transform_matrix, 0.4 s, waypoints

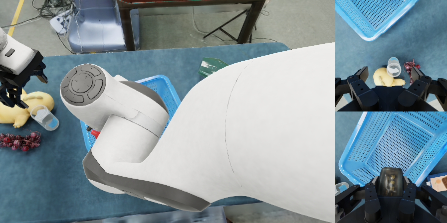R 415 112 186, 23 6 -97, -64 -74 -20, 46. L 520 336 237, 0 0 -100, -90 43 0, 85. Camera 144 -11 766, 46 -5 -88, -10 -99 1
right matrix: 0.731 -0.641 0.233 0.415 -0.669 -0.742 0.057 0.112 0.136 -0.197 -0.971 0.186; gripper: 0.046
left matrix: -0.435 -0.901 -0.002 0.520 -0.901 0.435 -0.001 0.336 0.002 0.001 -1.000 0.237; gripper: 0.085

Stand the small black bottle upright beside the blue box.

right matrix: 0.563 -0.826 0.028 0.303 -0.786 -0.525 0.328 0.114 -0.256 -0.207 -0.944 0.179; gripper: 0.006
left matrix: -0.435 -0.901 -0.002 0.520 -0.901 0.435 0.000 0.336 0.001 0.002 -1.000 0.237
